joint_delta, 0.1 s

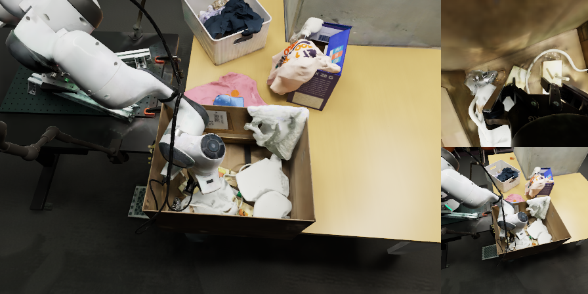R joints -55 58 22 -92 -33 128 1, 480 -363 37, -25 6 -97, 28 96 -1, 70. Camera 621 -731 1046, -5 46 -89, 99 10 0

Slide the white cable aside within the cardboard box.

R500500500500500500500460
